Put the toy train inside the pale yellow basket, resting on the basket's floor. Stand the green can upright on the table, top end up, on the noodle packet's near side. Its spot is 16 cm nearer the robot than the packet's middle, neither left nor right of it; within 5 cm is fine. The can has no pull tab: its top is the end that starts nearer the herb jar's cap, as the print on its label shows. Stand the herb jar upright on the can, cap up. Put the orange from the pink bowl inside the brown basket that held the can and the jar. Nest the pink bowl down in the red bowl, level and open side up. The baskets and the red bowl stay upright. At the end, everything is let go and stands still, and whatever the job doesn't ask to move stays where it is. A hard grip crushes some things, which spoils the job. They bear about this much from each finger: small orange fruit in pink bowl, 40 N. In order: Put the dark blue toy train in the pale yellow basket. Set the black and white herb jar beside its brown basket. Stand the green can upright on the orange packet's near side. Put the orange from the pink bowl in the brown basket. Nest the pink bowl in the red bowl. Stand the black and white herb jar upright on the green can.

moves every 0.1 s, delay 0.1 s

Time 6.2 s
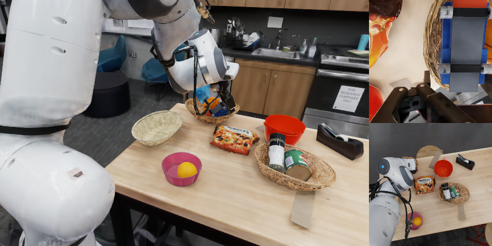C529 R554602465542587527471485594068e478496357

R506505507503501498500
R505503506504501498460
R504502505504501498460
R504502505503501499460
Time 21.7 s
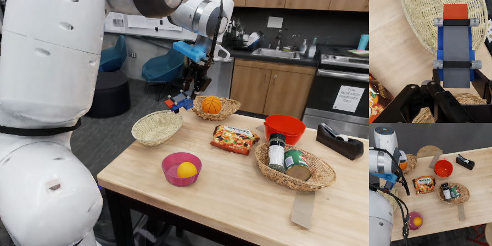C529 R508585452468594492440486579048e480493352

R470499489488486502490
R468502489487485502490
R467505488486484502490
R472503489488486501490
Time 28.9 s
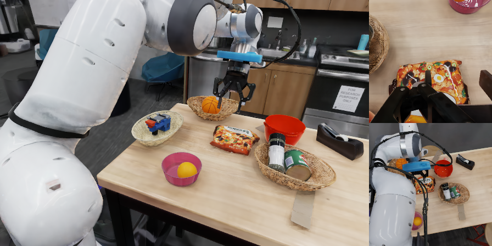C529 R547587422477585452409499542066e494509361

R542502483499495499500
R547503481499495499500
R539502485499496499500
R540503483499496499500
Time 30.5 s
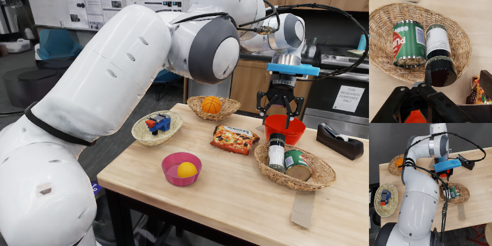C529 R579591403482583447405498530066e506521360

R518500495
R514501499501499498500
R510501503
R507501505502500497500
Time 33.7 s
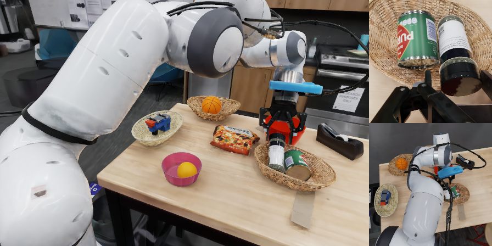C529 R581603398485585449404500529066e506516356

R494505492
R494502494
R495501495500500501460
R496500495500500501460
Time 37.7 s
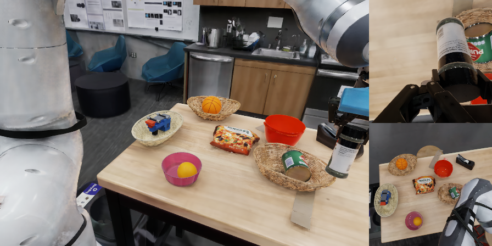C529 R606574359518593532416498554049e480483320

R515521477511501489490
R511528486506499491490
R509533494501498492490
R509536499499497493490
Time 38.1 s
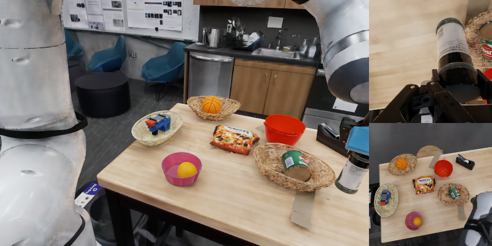C529 R608581352526587542418496557049e481484319

R509526501498497494490
R509524502498497494490
R510520502497497493490
R509519502497497493490
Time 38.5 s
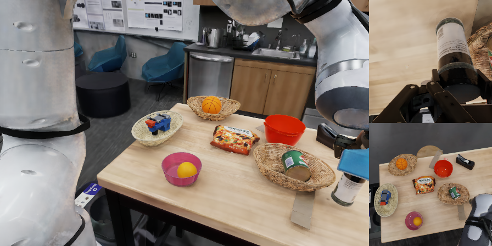C529 R609590352527586542418498558049e485485319

R508515502497496494490
R508513502497496495490
R508511502497496495490
R508510502497497495490
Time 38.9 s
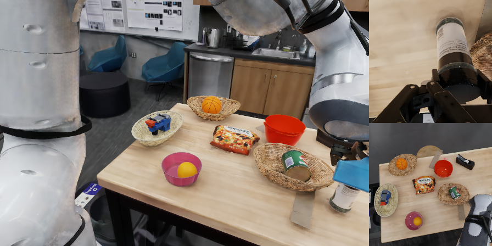C529 R609595352528586542418499558049e487486320

R508509502497497495490
R507509502497497495490
R507506502497496496490
R505504502497496498490
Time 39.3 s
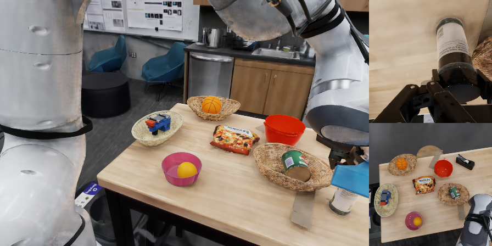C529 R609597352529586542418499558049e488487320

R503502503497496499490
R503502503497496499490
R503502503497496499490
R503502503497496499533
R503502503497496499533
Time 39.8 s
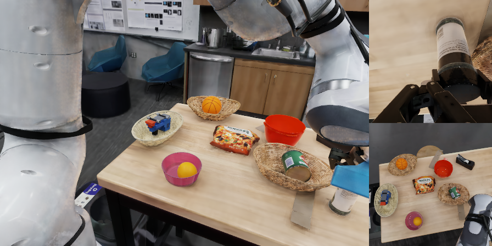C529 R609597352529586542418499558049e488487320

R504502502498496499533
R504501502498497499524
R505499501499498499514
R505498500500499499505
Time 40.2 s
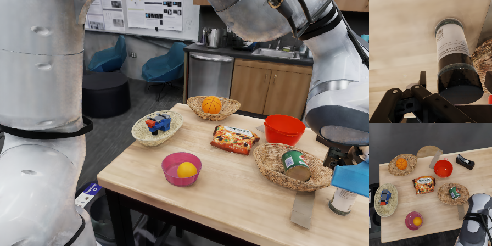C529 R609598352528587541417501555082e488487321

R504498500
R502499500
hold
hold
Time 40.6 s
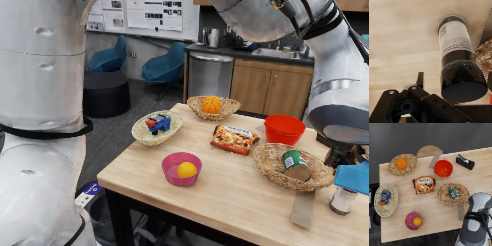C529 R610598353528587541416501555082e489487321

hold
hold
hold
hold
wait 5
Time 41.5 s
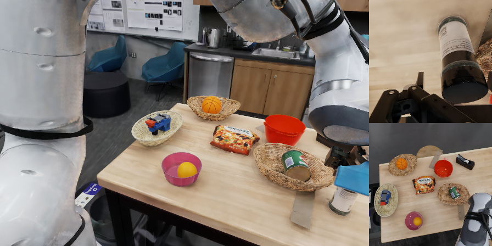C529 R610598352528587541416501555082e488487320

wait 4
R497491496
R494483492
R490470487499500500500
R485458482
R480459491491499503506
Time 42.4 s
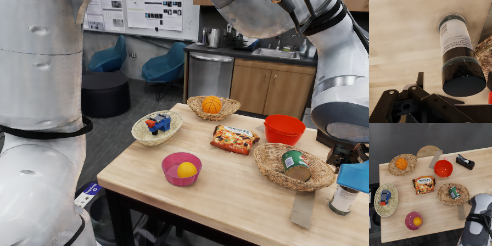C529 R610592351528586542416501554082e486486320

R475464502484499505506
R473478518478499507500
R475488531475499507500
R480497537474499507500
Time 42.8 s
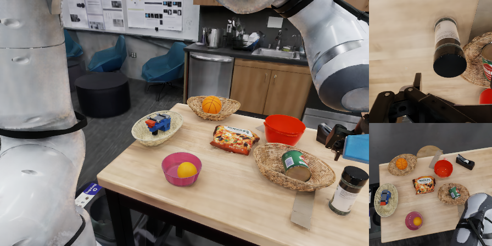C529 R604584353522594527413506550088e480483320

R485502538473500507500
R490506536473500506500
R495509534473500506500
R499513534473500505500
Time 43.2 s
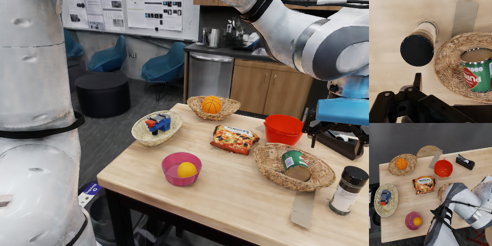C529 R596584364514599502411511544088e481484325

R501515534473500505500
R502517535472499505500
R503518536472499505500
R504518537472499504500
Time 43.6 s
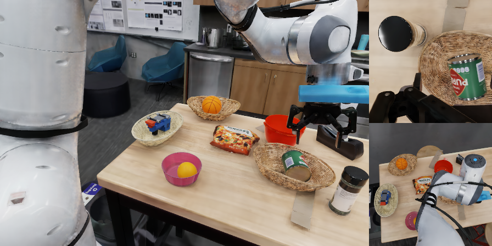C529 R592589373506597476408514537088e488490333

R505519537472499503500
R506517536471498503500
R507515534472498502500
R510511527479499500500
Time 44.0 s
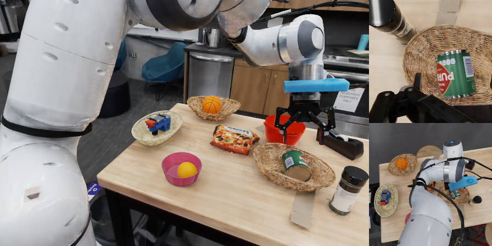C529 R589594382500587451405515528088e497500345

R512509524481499499500
R512505520482499498500
R512503518483499498500
R511501517487499497500
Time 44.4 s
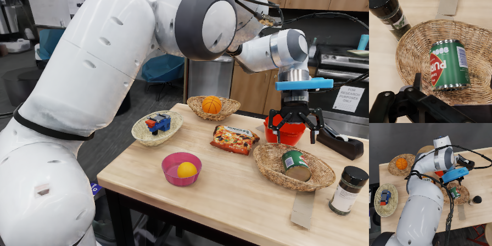C529 R589598387497578437404516524088e502512355

R511502516489498497500
R511501514491498497500
R510500513491498497500
R509500513495499496500
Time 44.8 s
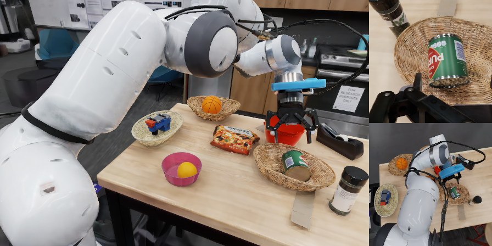C529 R589600390496572431404516522088e505520360

R507502513499500496500
R507501511500500495500
R506498508500500495500
R506498507500500495500
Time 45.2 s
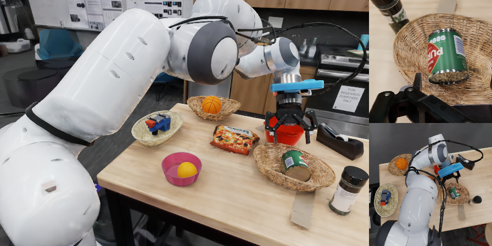C529 R589601391497572431404516522088e505523362

R506498507500500495500
R506498507500500495500
R506498507500500495500
R505498507500500496500
R504500506500500496500
R504501504
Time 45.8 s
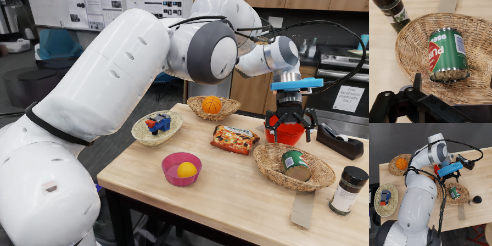C529 R590600392498572431404519522088e505523362

R503502501
R503501499
R502501498
hold
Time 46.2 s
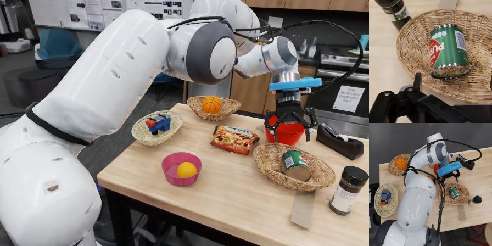C529 R590600393499572431405520522088e505523363

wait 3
R499507492499498501500
R498514483499497501500
R497514483499497501500
R495516478499497501500
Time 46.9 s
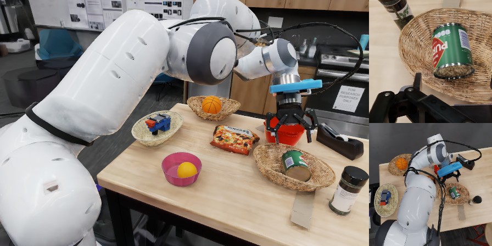C529 R592604391501572430404521520088e505523363

R493512477
R492509477
R490507478
R490504481
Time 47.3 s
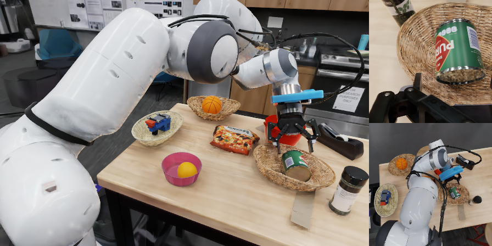C529 R593609387502571430404521518088e505522361

R490503483
R490504485
R490506485
R491507485
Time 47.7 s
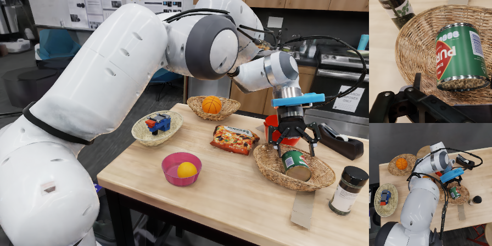C529 R592610385502571430404521518088e505520360

R491506485
R492503487
R492500490
R492498492
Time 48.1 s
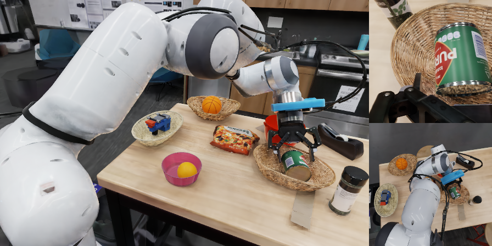C529 R592612383502571429404521518088e505519359

R492497493500500501460
R492497493500500501460
R492499493500500501460
R494502494500500501460
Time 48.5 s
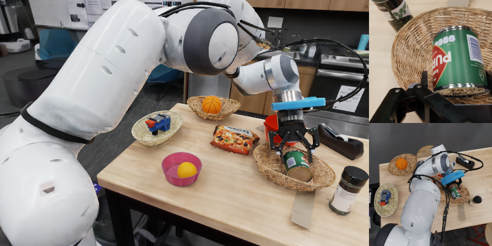C529 R591611382503571430404521518067e504517358

R496503496499500501460
R497503498499500501460
R498503500500500501460
R499503501
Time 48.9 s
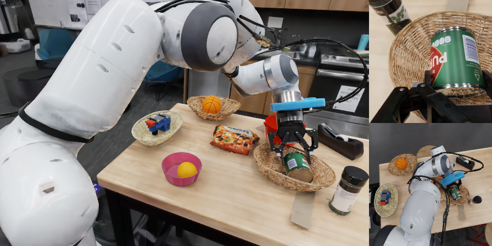C529 R590611381502571430404521518067e503515358

R499503501
R499503501
R499503501
R499503501
R499503501
R499503501
R499503501
R499503501
R499503501
R499503501
R499503501
R499493501
R498484500
R497468500
R497453499
R491443500504499502490
R486438501508497503490
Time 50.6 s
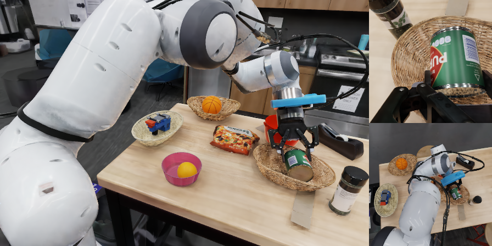C529 R590605381503572431404521518067e502512355

R477445502515494504490
R470453502520492505490
R466464502524490505490
R464470501526489505490
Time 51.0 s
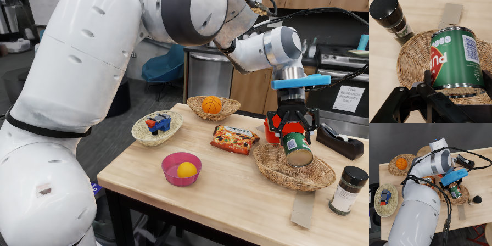C529 R584592383504582443403516516067e494500348

R464475500527489505490
R464478500527489505490
R464480501527489504490
R465481502527489504490
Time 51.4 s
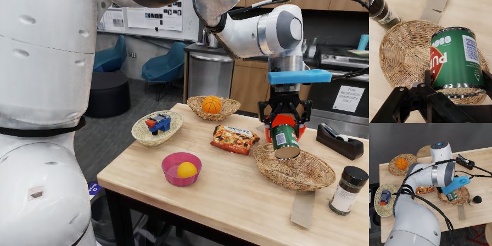C529 R575588385503594467401507511067e483488336

R466482503528489503490
R467482504528489503490
R468483504528488502490
R469484505528488502490
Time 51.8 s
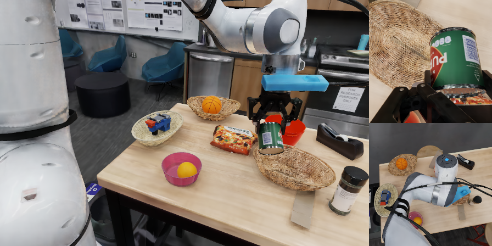C529 R564586387500600493400500503067e471482327

R470485505528489501490
R471485505528489501490
R472486505528489501490
R473487506529489500490
